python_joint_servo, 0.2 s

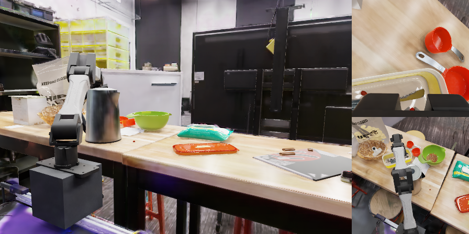R joints 35 140 127 -42 11 -9, 494 301 55, 57 16 -80, 57 -78 25, 6. Camera -469 -600 252, 88 45 -14, 46 -89 2
arm.servo_j([0.617, 2.448, 2.217, -0.726, 0.199, -0.151])
arm.gripper.move(0.006)

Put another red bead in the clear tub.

arm.servo_j([0.618, 2.493, 2.203, -0.685, 0.217, -0.166])
arm.gripper.move(0.005)
